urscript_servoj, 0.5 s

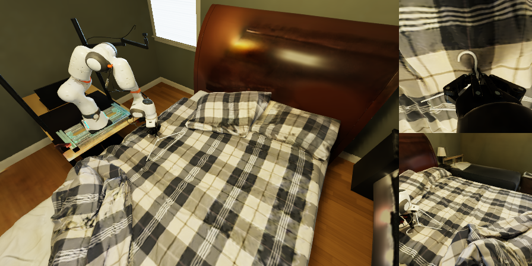R joints 36 38 1 -140 -4 177 42, 344 271 31, -3 0 -100, 3 100 0, 7. Camera 1244 -251 1053, -44 54 -72, 78 63 0
servoj([0.6235, 0.6704, 0.0224, -2.4387, -0.0666, 3.0886, 0.7288])
rq_move(235)

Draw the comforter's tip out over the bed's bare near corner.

servoj([0.6546, 0.7110, -0.0170, -2.3821, -0.0677, 3.0824, 0.7352])
rq_move(154)
